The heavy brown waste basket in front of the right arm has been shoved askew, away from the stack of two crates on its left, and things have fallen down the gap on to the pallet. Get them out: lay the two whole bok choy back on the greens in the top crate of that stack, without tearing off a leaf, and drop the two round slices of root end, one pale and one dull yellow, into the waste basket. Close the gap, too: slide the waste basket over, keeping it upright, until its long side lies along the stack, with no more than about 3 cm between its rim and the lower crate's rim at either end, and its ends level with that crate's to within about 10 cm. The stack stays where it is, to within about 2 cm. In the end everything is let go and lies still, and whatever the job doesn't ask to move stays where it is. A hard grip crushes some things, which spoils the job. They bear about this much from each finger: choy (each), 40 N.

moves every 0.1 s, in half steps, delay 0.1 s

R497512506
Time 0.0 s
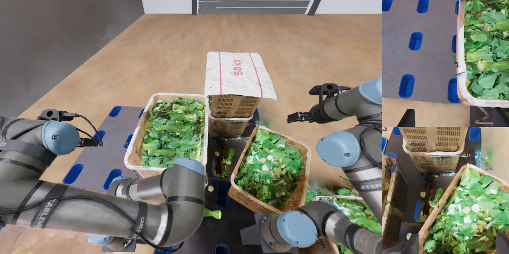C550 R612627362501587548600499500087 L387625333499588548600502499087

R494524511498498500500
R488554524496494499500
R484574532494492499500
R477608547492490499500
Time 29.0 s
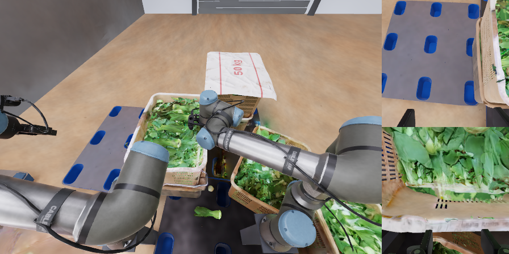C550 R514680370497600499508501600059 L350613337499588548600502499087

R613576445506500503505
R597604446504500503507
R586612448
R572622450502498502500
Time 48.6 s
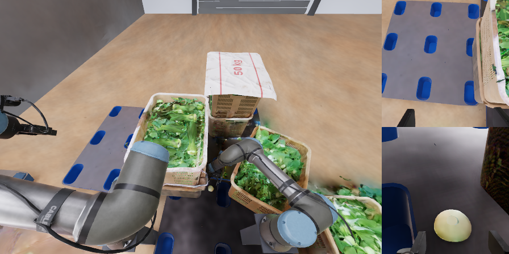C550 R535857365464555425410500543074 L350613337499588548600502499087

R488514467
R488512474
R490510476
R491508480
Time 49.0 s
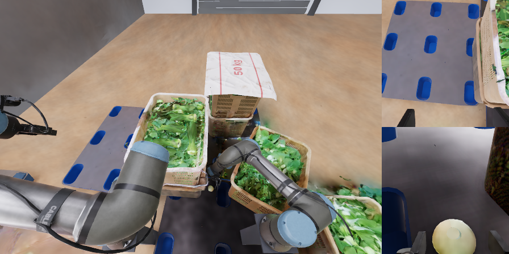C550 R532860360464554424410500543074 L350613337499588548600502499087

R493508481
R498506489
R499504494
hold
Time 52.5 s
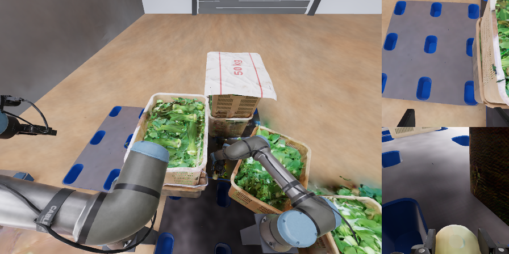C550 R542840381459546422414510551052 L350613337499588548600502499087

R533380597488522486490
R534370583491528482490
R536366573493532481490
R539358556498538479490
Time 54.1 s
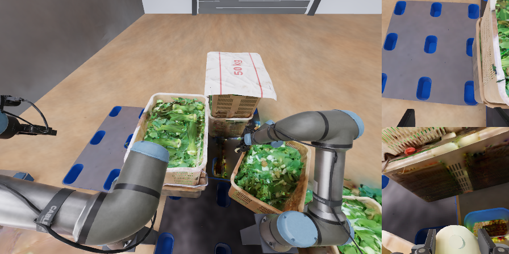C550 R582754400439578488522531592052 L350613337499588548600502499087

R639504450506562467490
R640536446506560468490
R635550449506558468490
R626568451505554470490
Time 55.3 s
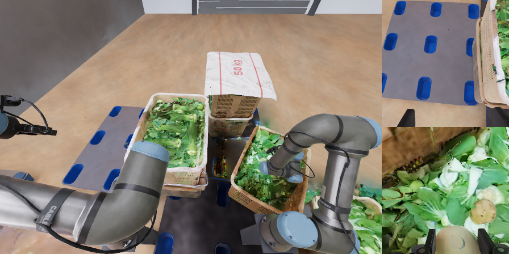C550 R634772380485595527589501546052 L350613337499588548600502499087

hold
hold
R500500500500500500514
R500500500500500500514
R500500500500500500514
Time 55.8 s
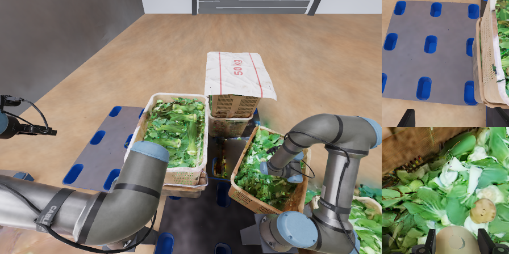C550 R634773380485595527589501546056 L350613337499588548600502499087

R500500500500500500506
hold
hold
hold
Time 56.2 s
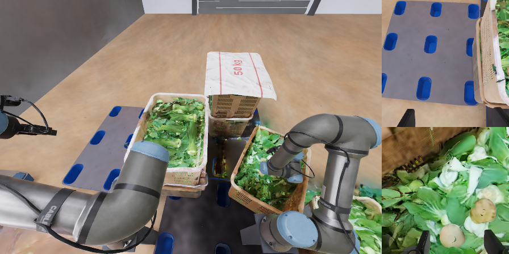C550 R634773380485595527589501546065 L350613337499588548600502499087

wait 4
R502500513500498498500
R504498525502496498500
R509498552502490498500
R512498569502488498500
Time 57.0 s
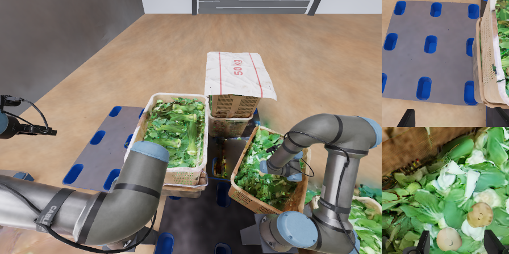C550 R635772383486595527588499548065 L350613337499588548600502499087

R518498603503482494484
R519498619505478495484
R522500638505472493464
R524504640507470493479
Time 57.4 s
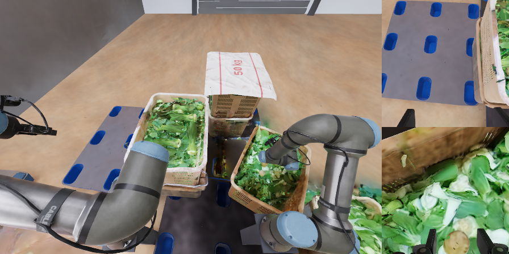C550 R638772402485595528582496558049 L350613337499588548600502499087

R525510647508468491460
R523516644508466491475
R519524642508462491472
R518532637508458489487
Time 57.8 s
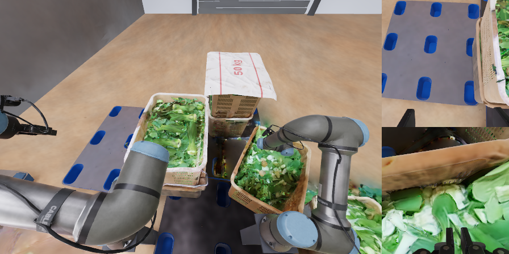C550 R642774429484594530567488573010 L350613337499588548600502499087

R515540619505470493492
R512544602503484496500
R508544568
R503540549
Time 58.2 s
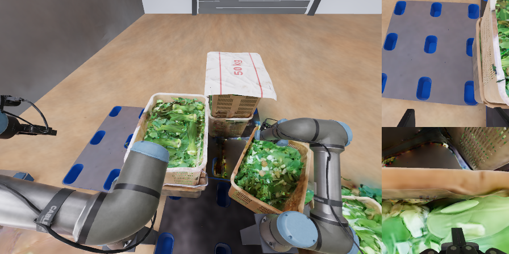C550 R645781451483594530554483583000 L350613337499588548600502499087

R501532529
R498526520
R499514508
R500506502
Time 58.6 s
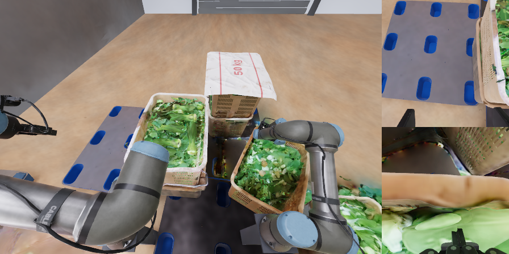C550 R646786456483594530553483583000 L350613337499588548600502499087

R500500500
R500500500
R499492492
R500484490
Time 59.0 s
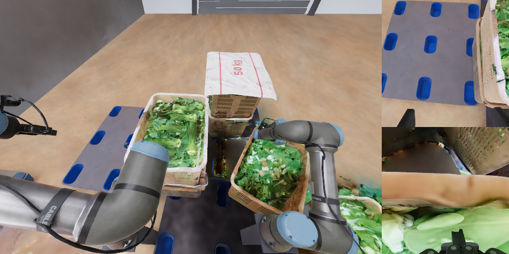C550 R645786456483594530553483583000 L350613337499588548600502499087

R500486488
R501490496
R502496502
R502496502
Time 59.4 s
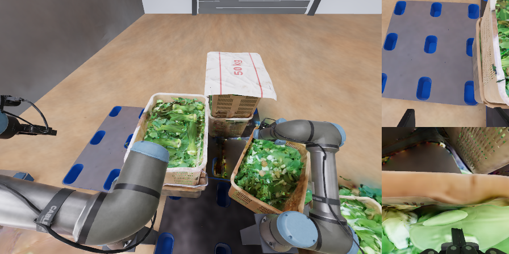C550 R645784455483594530553483583000 L350613337499588548600502499087

R502496502
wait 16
R480500511500498500500
R459500523502496500500
R443490522
R443484512
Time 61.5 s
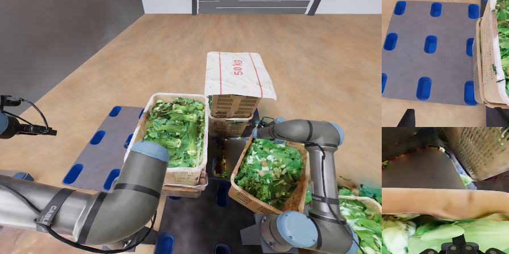C550 R641783457482594531552483584000 L350613337499588548600502499087

R445482502
R440484504
R500500500500500500500
R500500500
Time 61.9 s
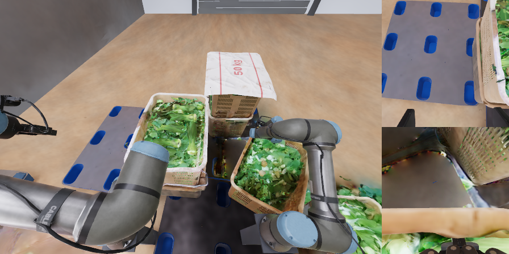C550 R637781458484594530553482583000 L350613337499588548600502499087

R516506501
R512504502
R507508497
R500506498
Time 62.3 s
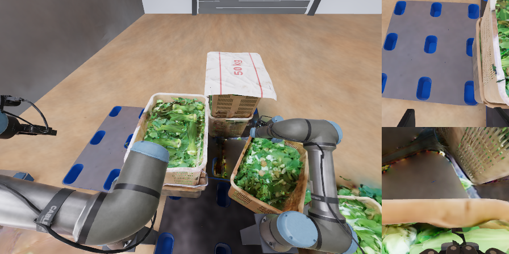C550 R638781458484594530553482583000 L350613337499588548600502499087

R499508496
R499508496
R498506498
R500502498
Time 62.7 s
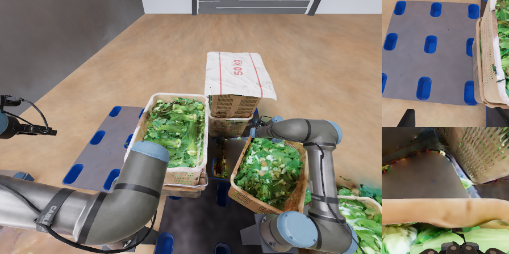C550 R638782458484594530553483583000 L350613337499588548600502499087

hold
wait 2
R494508501502496502500
R489514502502494502500
R471504501
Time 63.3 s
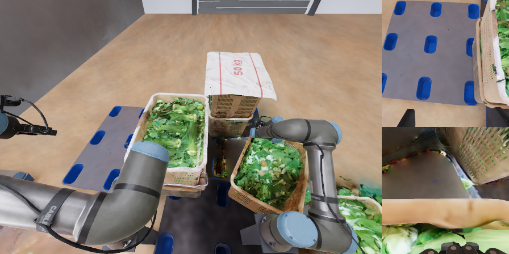C550 R638782458483594530552483584000 L350613337499588548600502499087

R457486501
R443484500
R500500500500500500500
R500500500
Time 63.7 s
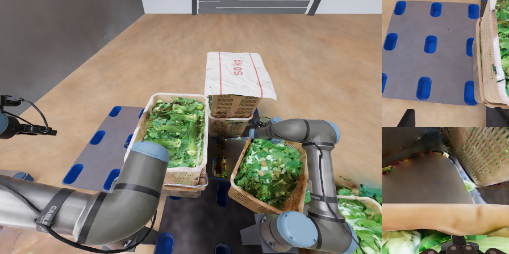C550 R634783457483594530551483584000 L350613337499588548600502499087

R533504506
R524502504
R506502499
hold
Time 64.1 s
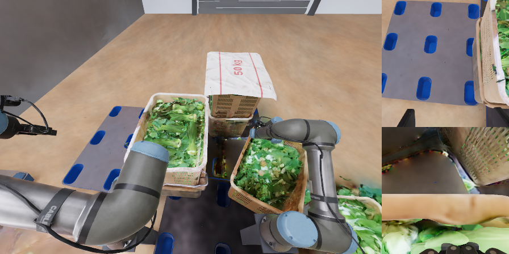C550 R637783458483594530551483584000 L350613337499588548600502499087

hold
R489492504
R478484508500498502500
R460480507
R453480504
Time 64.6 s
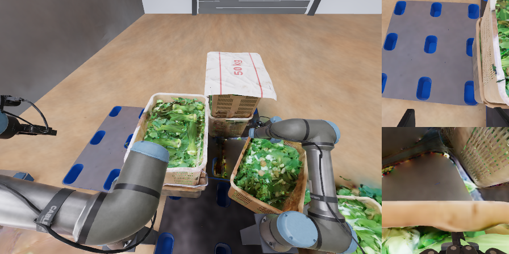C550 R635782458482594529550483585000 L350613337499588548600502499087

R445486500
R500500500500500500500
R500500500
R519500505
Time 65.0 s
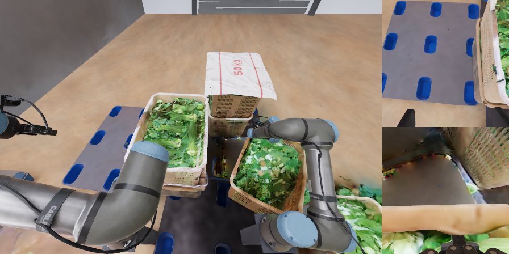C550 R632783457483594529551484584000 L350613337499588548600502499087

R515498507
R508500499
hold
hold
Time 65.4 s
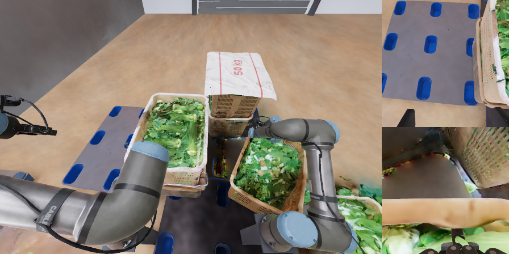C550 R634782458482594529551484585000 L350613337499588548600502499087

R497498504502498500500
R493496505502496498500
R475490506
R457486502
R445486500
R437488503
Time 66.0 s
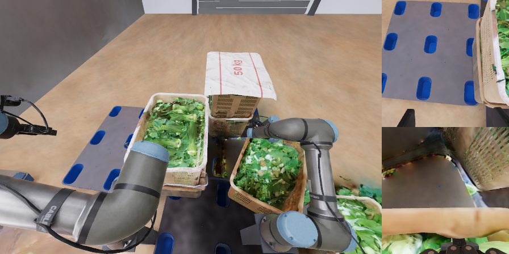C550 R632782458483594529550483585000 L350613337499588548600502499087

R500500500500500500500
R500500500500500500500
R493498503
R501494508
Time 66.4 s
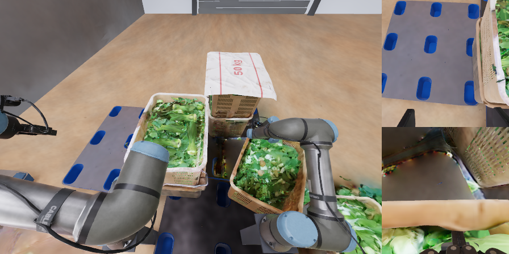C550 R632783457484595528550483585000 L350613337499588548600502499087

R508498503
hold
hold
R499496506502498502500
R500492514503498505500
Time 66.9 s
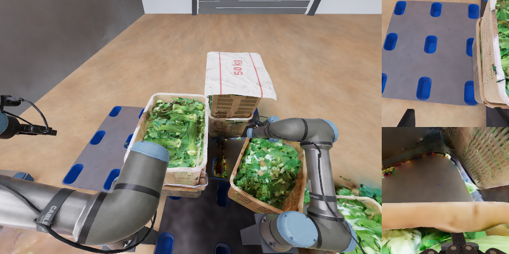C550 R632782458484594529550483585000 L350613337499588548600502499087

R480488511
R461486503
R443490498
R500500500500500500500
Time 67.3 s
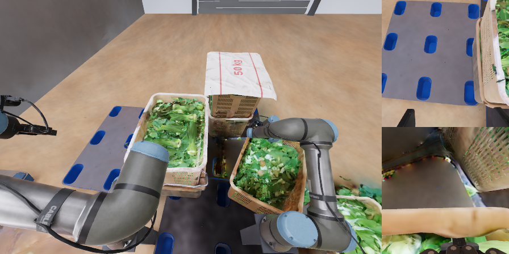C550 R631782459483594529550483585000 L350613337499588548600502499087

R500500500
hold
R508498501
hold
